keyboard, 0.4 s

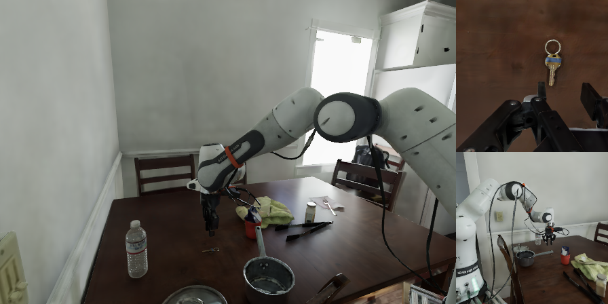R -56 494 783, 0 100 -1, 39 -1 -92, 43. Camera 590, 1 22 98, 100 -3 0

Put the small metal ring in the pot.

> d6 f54 w7 q1
